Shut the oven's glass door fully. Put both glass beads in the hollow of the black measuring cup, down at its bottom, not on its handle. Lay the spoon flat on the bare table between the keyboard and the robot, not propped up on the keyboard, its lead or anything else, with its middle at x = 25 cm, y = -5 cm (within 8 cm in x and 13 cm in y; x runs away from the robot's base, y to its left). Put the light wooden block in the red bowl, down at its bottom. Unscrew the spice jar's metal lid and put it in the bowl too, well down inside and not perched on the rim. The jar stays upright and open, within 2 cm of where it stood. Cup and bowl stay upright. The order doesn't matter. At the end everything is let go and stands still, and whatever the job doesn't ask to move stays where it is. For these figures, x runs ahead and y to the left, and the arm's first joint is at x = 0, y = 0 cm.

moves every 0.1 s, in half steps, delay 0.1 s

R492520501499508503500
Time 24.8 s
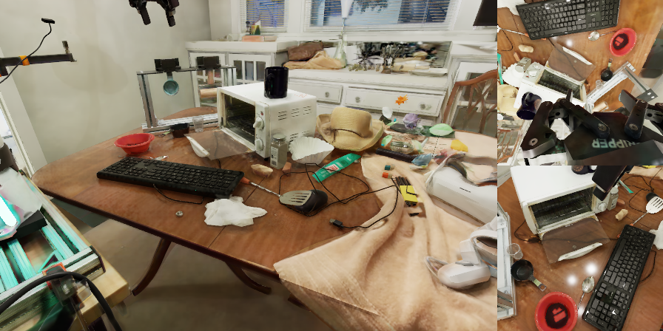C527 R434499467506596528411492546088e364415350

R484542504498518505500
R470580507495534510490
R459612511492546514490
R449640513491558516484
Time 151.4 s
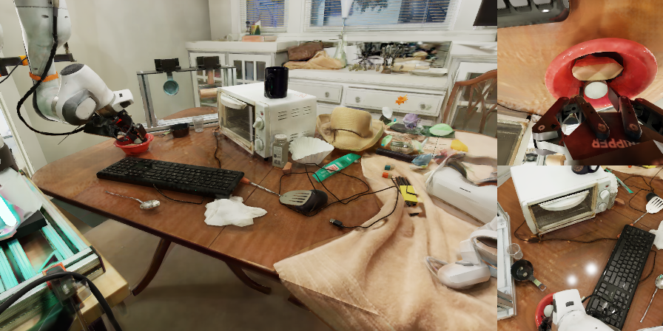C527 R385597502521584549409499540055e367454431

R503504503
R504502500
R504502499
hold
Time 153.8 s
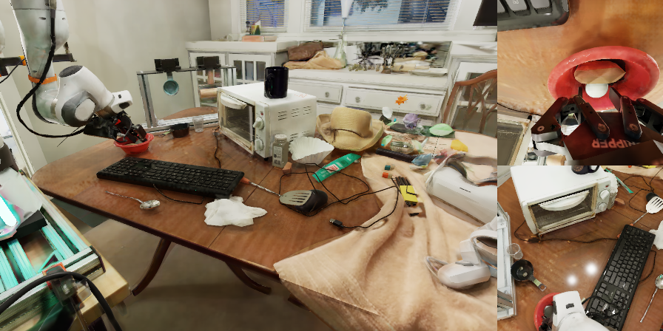C527 R385598502522584549409500541054e365455431

hold
hold
hold
hold
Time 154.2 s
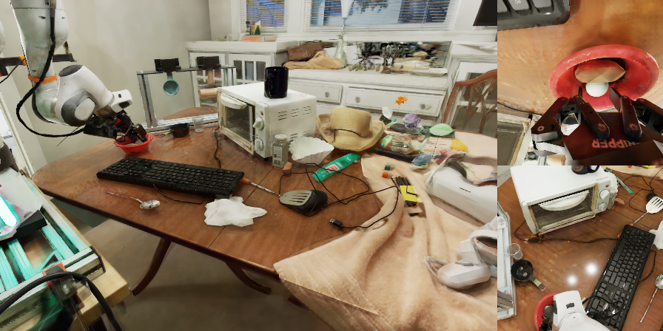C527 R386597502523584549409500541054e366454431

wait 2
R497478499
R497454497
R498412484494500502500
R497378469488500507500
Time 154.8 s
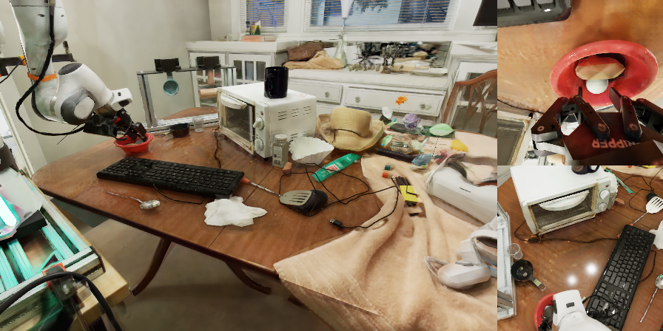C527 R386593502523584550409501541054e365449427

R494354445473500514500
R499364439469498514500e423364345
R485378442472498517500
R474418452480498516500
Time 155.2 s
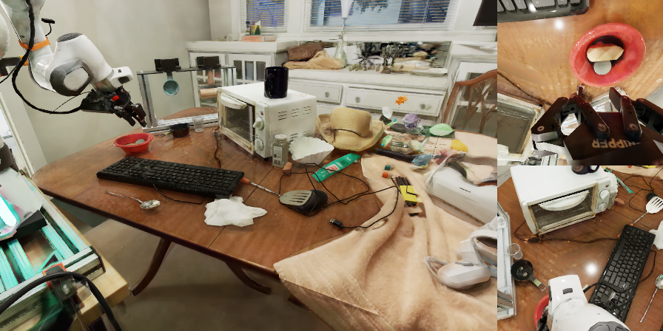C527 R389577497521589540409503541054e360436414

R478438453481500513500
R487460464485502510500
R495450470484502508500
R495458481488502507500
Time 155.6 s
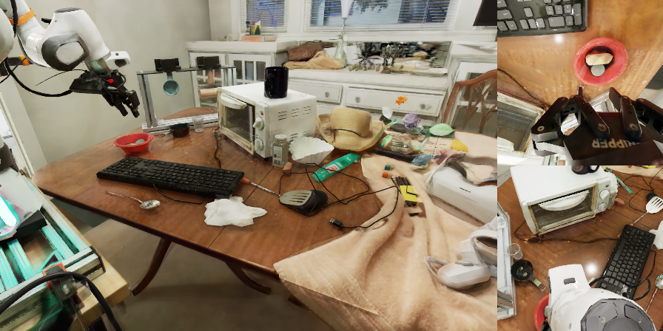C527 R387567490514594530408501540054e353427399

R495466491493504505500
R492476501
R494484507
R496486512
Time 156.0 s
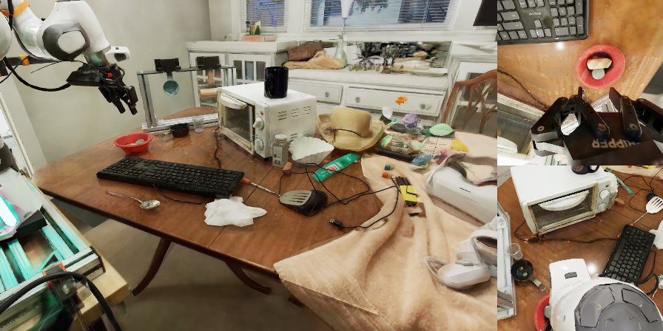C527 R387565487512596526408501540054e352425395

R497484514
R496484517
R495486515
R496488512
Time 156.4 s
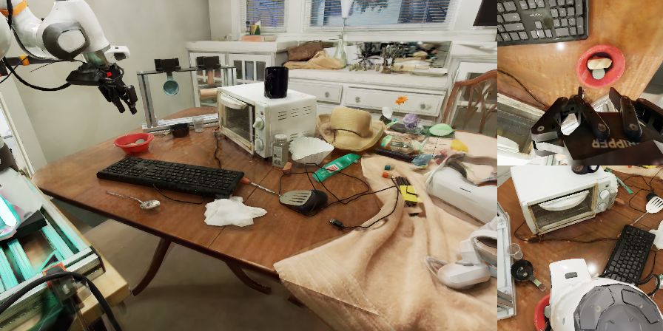C527 R387564487513596527409501541054e351424394

R498492511
R501496508
R500498506
hold
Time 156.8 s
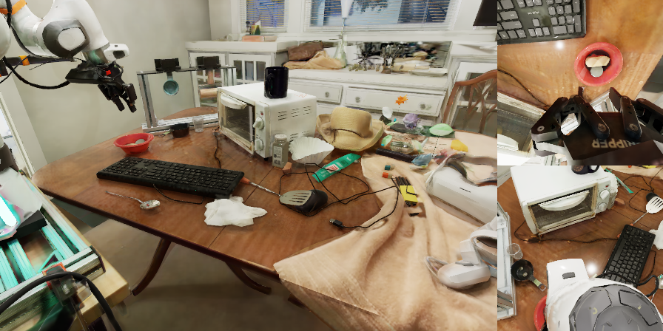C527 R387563489512595527409500541054e351424394

hold
hold
hold
hold
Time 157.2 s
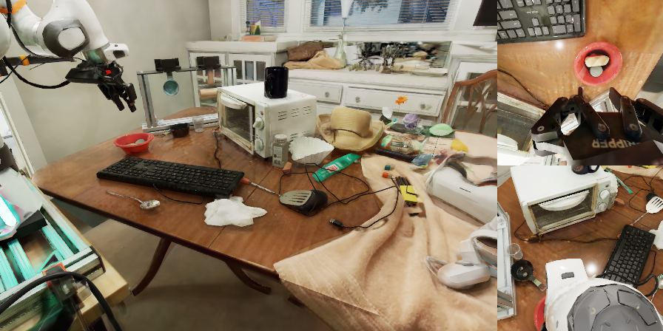C527 R386563489512595527409500541054e351424394

hold
hold
hold
hold
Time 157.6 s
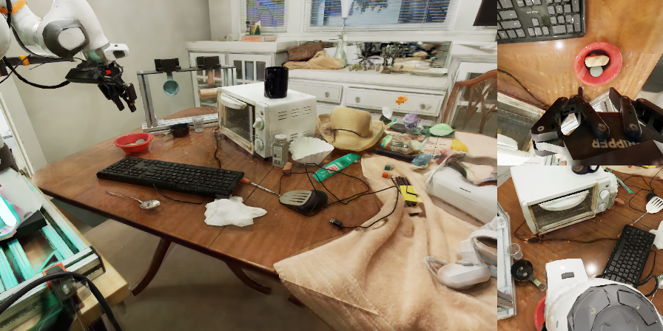C527 R386563489512595527409500541054e351424394

hold
hold
hold
hold
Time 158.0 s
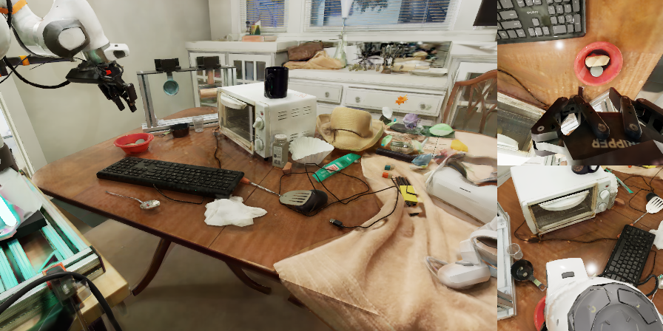C527 R387563489512595527409500541054e351424394

hold
hold
hold
hold
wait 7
done
